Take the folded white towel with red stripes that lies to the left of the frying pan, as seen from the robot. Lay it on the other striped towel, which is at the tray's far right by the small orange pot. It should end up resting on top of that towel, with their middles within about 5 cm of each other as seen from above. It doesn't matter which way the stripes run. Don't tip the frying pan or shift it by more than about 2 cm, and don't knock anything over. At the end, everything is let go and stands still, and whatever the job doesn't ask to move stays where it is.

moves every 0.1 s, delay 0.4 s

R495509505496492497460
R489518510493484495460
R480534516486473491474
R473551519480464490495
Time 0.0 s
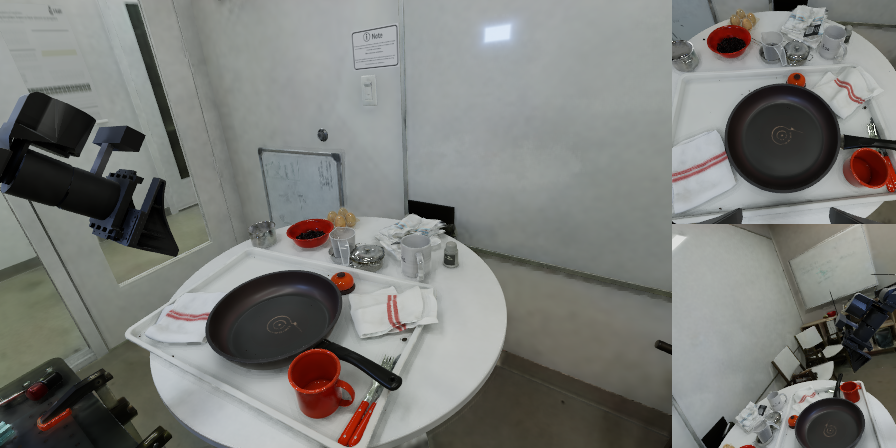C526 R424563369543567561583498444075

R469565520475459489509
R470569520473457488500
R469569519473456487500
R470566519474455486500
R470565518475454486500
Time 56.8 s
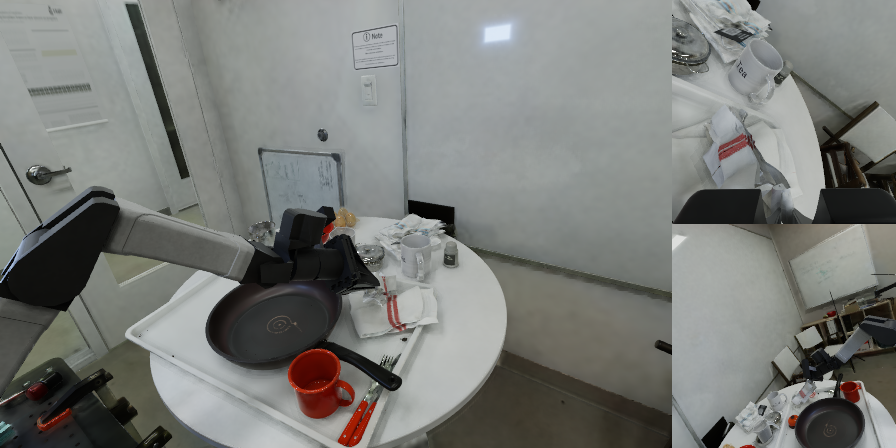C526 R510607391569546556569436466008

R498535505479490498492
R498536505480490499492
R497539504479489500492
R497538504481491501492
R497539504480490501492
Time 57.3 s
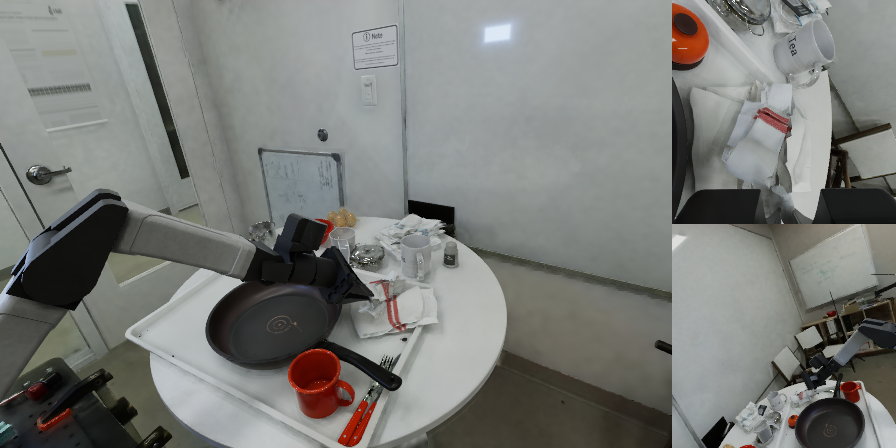C526 R507614391563559551568427500008

R496539504479489501492
R497537504481490500492
R498535504486494500492
R498533503491497501492
R498531502493499502492
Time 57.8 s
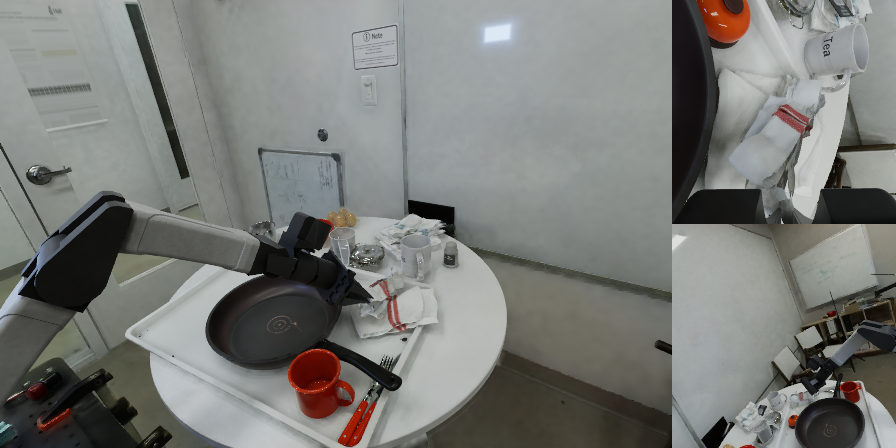C526 R506617391557567547566428523008

R498531502494500502492
R498530502495500503492
R496530501495500503492
R496524499496500503492
R497514500
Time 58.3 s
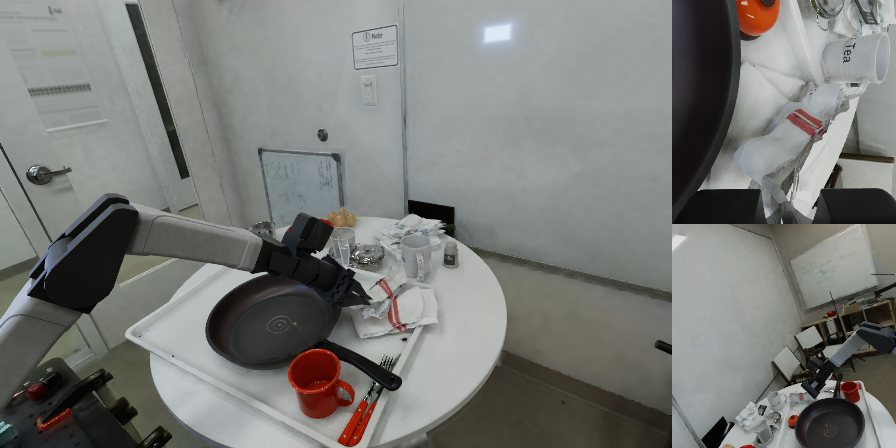C526 R507618391556571544562430534008

R498504503
R499498504
R499497504
R499498504
R499498503
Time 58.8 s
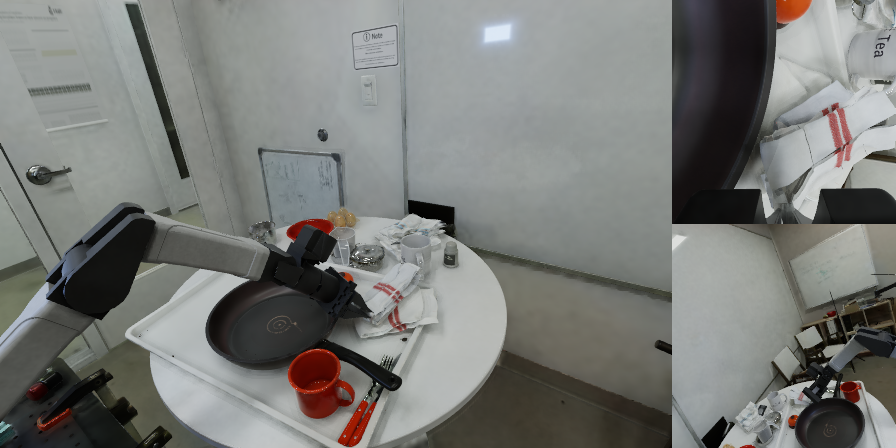C526 R506626390554574539564433537008

R499498503
R500499502
hold
hold
hold
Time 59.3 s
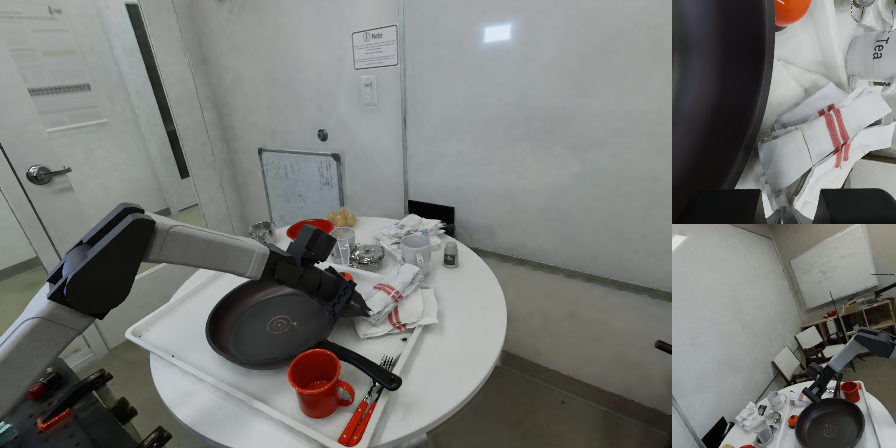C526 R506626391554574539564433537008

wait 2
R504501494499501502492
R509502488497501503492
R509502489497501502492
R510505487497501502492
R512508483496502503492
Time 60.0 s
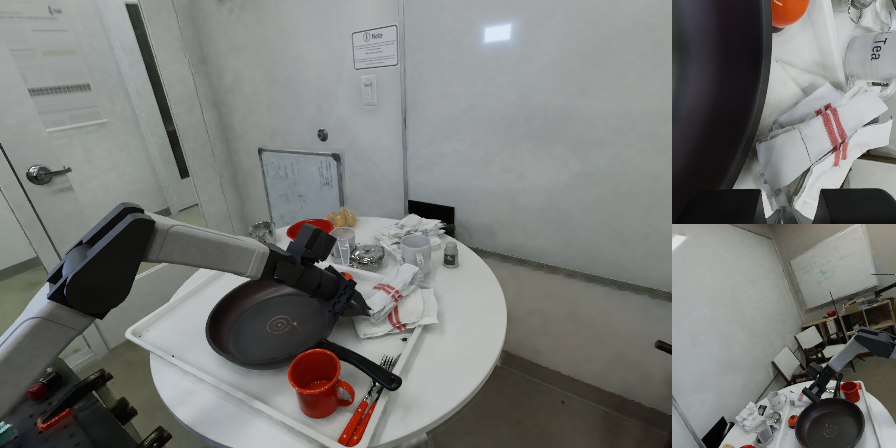C526 R506626391554574539564433538008

R514509481496503503492
R513508482497503502492
R511508483497502501492
R509508485496501502492
R509509485496501502492
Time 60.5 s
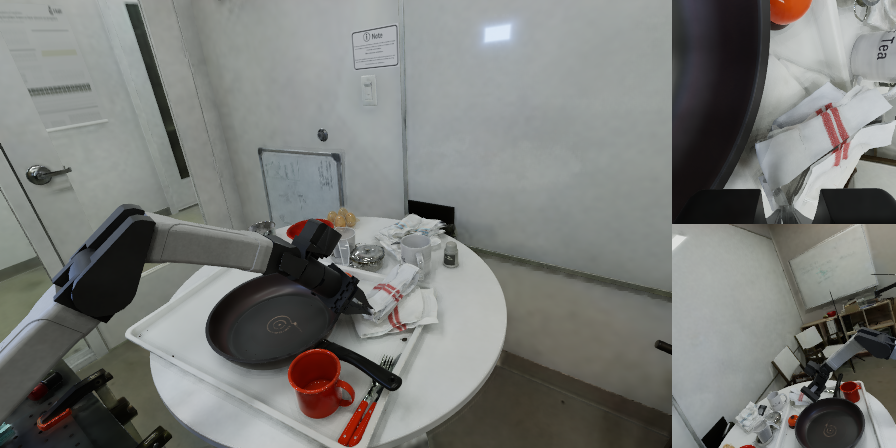C526 R507625390551578537566437540008

R511510485496501502492
R511510484497501501492
R509508485
R507507487
R506507488
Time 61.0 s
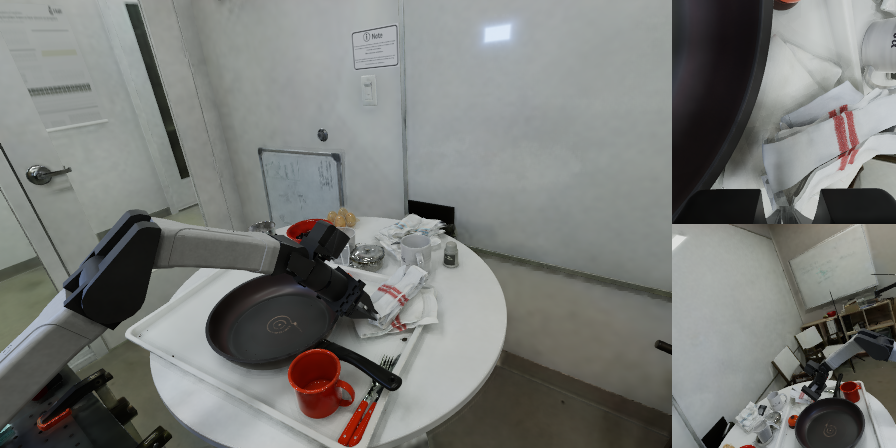C526 R509627388550580534568440542008

R505507489
R505507489
R505507489
R504507490
R503506492
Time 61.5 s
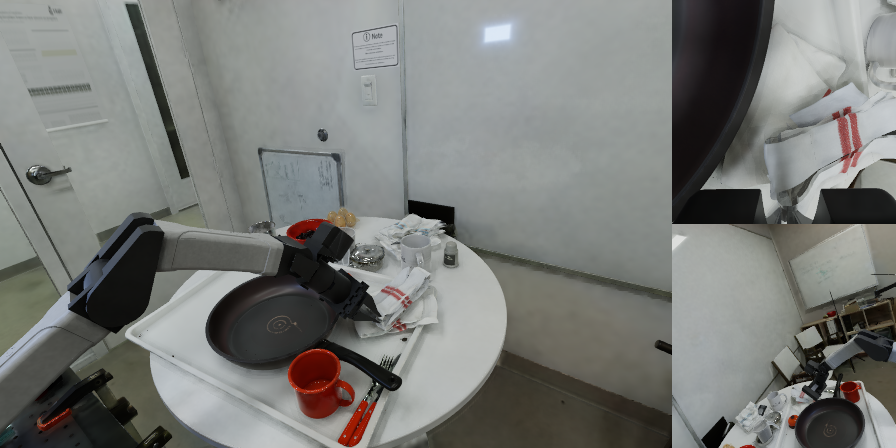C526 R510627386549581533568441543008

R501504496
R499502499
R499502500
R499502500
R499502500
R499502500
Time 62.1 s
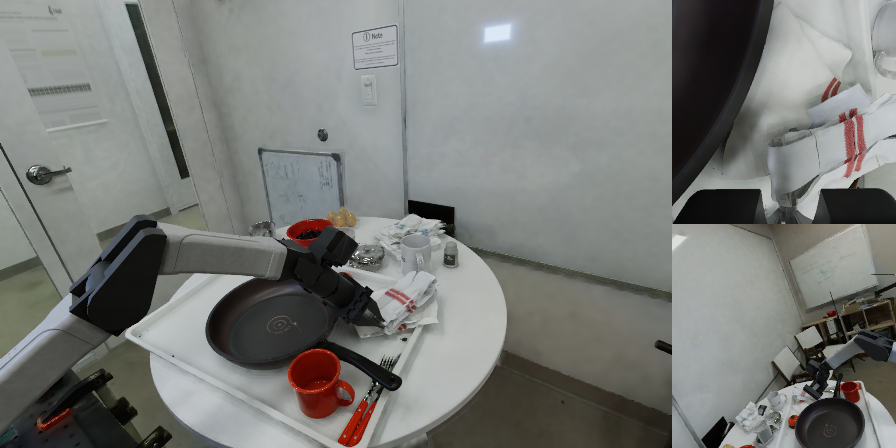C526 R512629384549581532569441543008

R499502500
R499502500
R498501500
hold
R499501500
R497500499499500501520
R496499498499500501520
R495497498499500501519
R495496497
R493487496
R492478495
R487456492502500499500
R486431491505501497500
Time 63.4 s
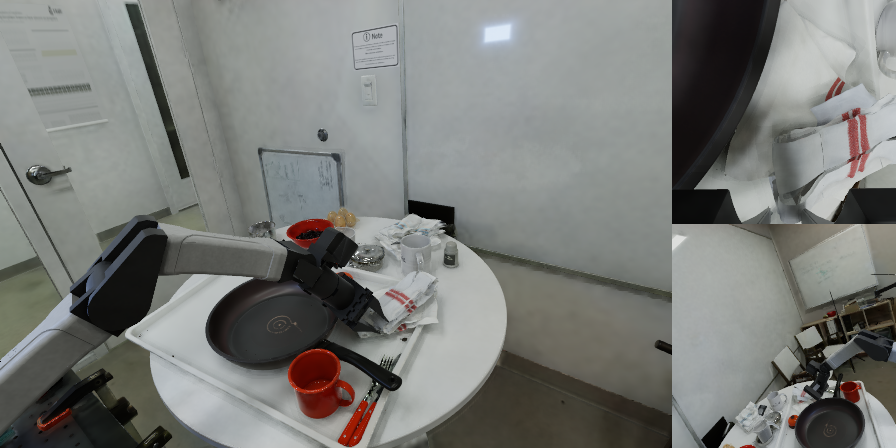C526 R511629383549581531569442543026

R493427496506501494500
R494416496514505492500
R488415491520508492500
R480415486524511494500
R487431490519509495500
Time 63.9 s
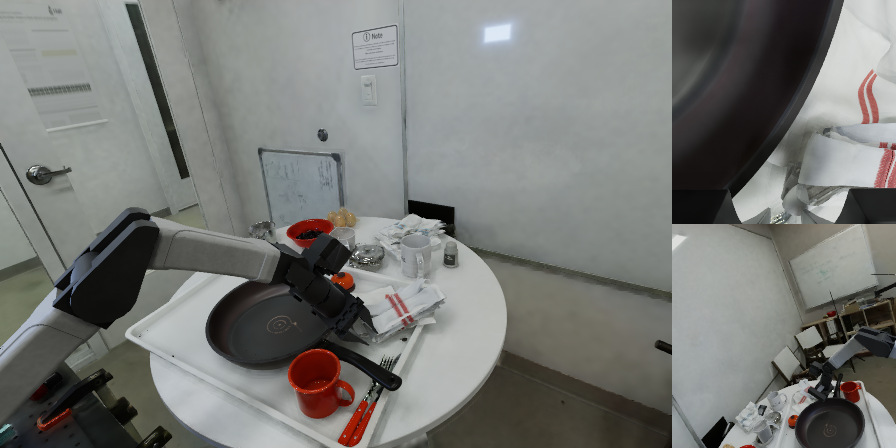C526 R505632378544586527572449546026

R486429489521510495500
R490448493516507497500
R491463494511504499500
R498470499507503498500
R498474499505502498500
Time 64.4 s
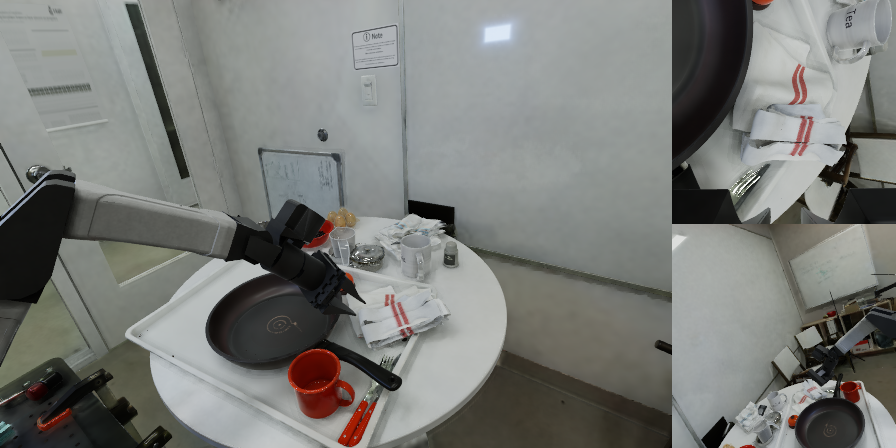C526 R500607375554575539570435528026

R498473499505501498500
R498474499505501497500
R498475499504501497500
R500480499503501498500
R501489500
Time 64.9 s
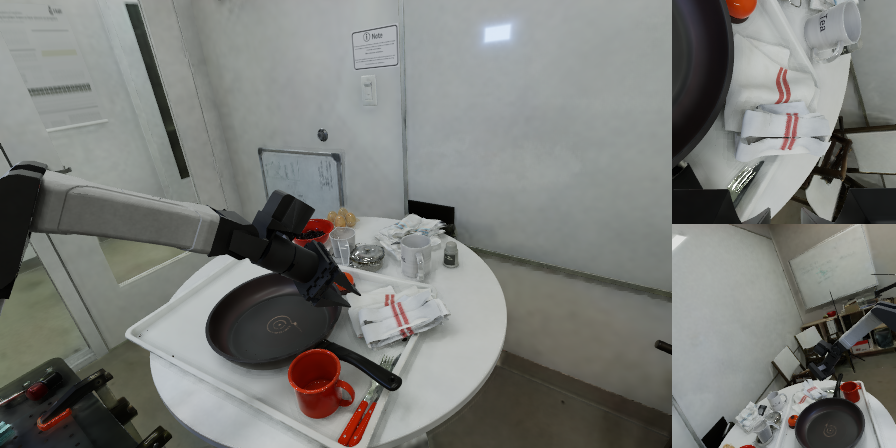C526 R499603374555572542572433520026

R501498500
hold
hold
hold
R507504501504506503473
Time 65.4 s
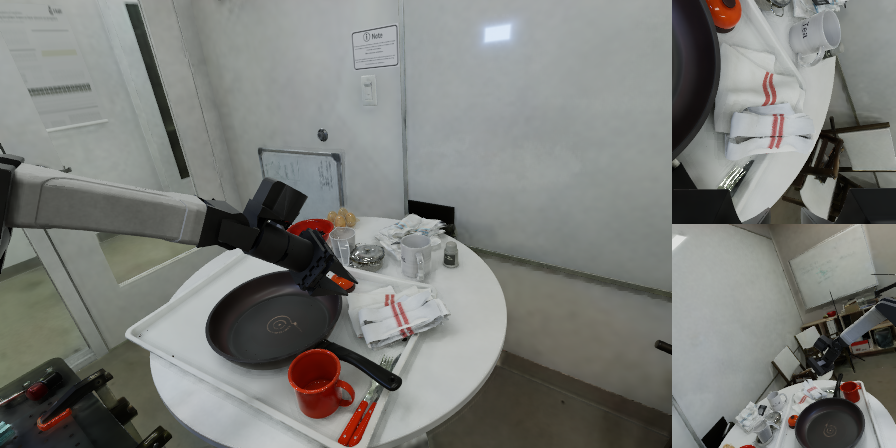C526 R498596374557569544570431516026

R512507501508512507473
R518511502512517509484
R520521503513519511500
R517533501512520514500
R516538500512521516500
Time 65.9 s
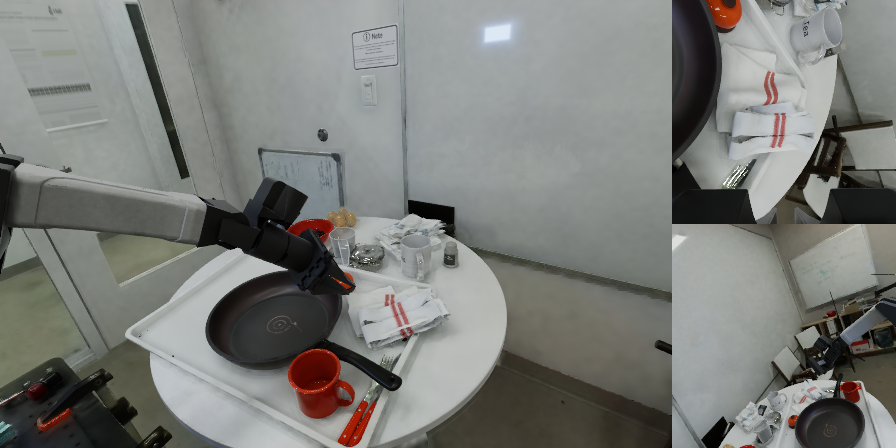C526 R498595374557569544572432513008

R517535501512522515500
R518530501513522514500
R518528501514522513500
R518529501513522513500
R517532500513522514500
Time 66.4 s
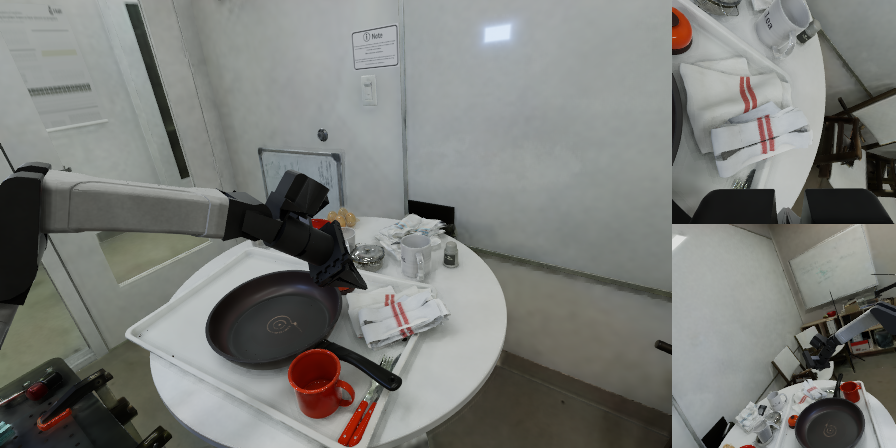C526 R505597375559569542580442485000

R517534501513522514500
R517534501513522514500
R517534501513522514500
R517533502513522514500
R517533502513522514500
